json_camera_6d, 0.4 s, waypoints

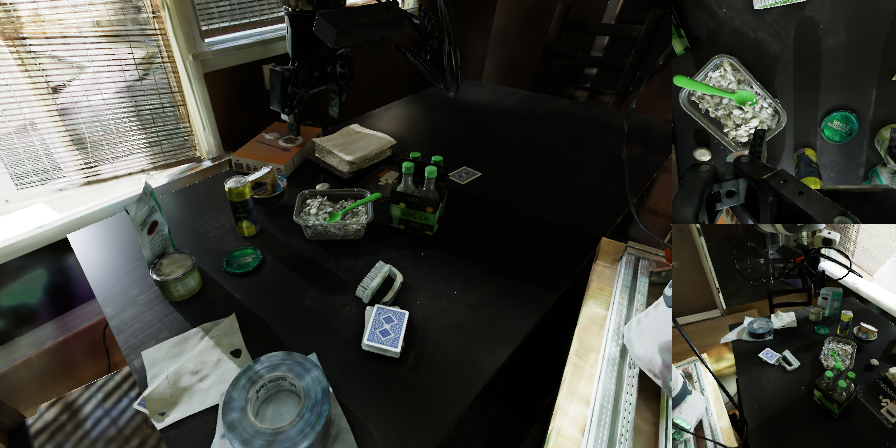R -32 -157 577, -1 76 65, -68 47 -56, 88. Camera 554, -5 -79 -61
{"arm": {"position": [-0.032, -0.157, 0.577], "rotation": [0.729, 0.451, -0.515, -0.685, 0.472, -0.555], "gripper": 0.088}}

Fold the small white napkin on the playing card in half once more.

{"arm": {"position": [-0.171, -0.058, 0.568], "rotation": [0.656, 0.480, -0.583, -0.753, 0.464, -0.466], "gripper": 0.088}}
